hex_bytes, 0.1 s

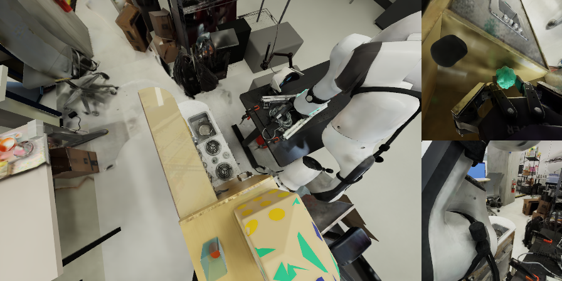R 252 701 -151, -36 74 -56, 86 3 -52, 41. Camera 986, -1 96 27, 100 1 0

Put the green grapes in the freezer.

7F87FF813800800800FB5
